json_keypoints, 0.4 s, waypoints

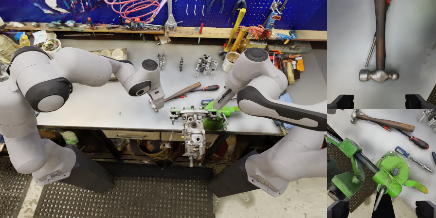R 226 -285 320, 0 3 -100, 71 -70 -2, 78. L 338 55 115, 0 0 -100, -87 -50 0, 58. Camera -218 -17 1077, 45 1 -89, 3 -100 1
{"right": {"points": [225.5, -288.9, 440.3, 190.7, -250.6, 321.5, 260.4, -318.9, 319.2]}, "left": {"points": [338.7, 55.5, 235.1, 304.8, 35.7, 115.2, 372.2, 74.5, 114.9]}}

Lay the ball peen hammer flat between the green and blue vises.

{"left": {"points": [366.1, 9.0, 182.9, 334.5, -8.5, 63.1, 396.4, 27.1, 62.8]}}
